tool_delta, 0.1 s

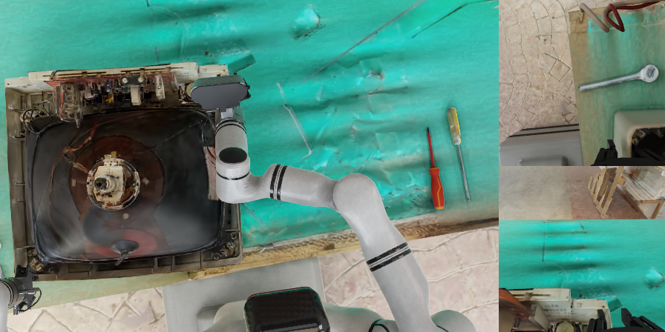R 54 1279 284, 0 76 65, 99 -8 9, 28. L -355 1351 -145, 3 100 0, -6 1 100, 18. Camera 1449, 8 99 8, 100 -8 0

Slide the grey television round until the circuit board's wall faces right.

R491508517499500500501 L500500500500500500499
